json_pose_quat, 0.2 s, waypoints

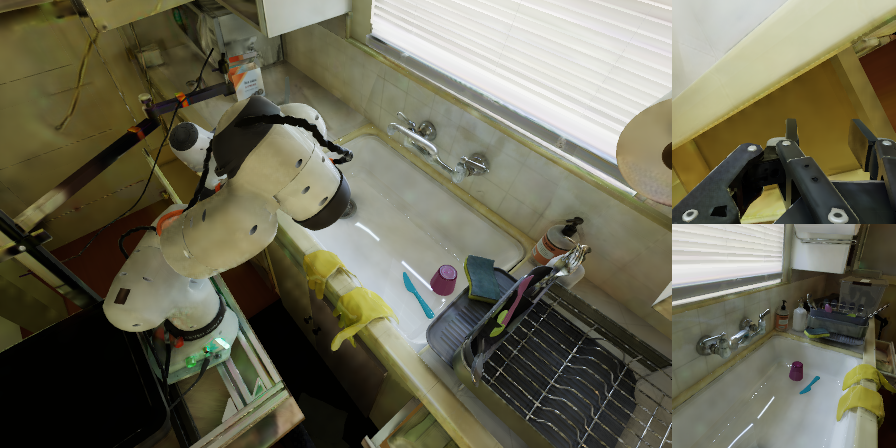R 238 386 222, 25 43 -87, -45 -75 -49, 43. Camera 60 -463 1006, 36 50 -79, 81 -59 0
{"arm": {"position": [0.238, 0.386, 0.222], "rotation": [0.247, -0.932, 0.258, -0.065], "gripper": 0.043}}

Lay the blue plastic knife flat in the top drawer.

{"arm": {"position": [0.253, 0.374, 0.229], "rotation": [0.236, -0.933, 0.259, -0.082]}}
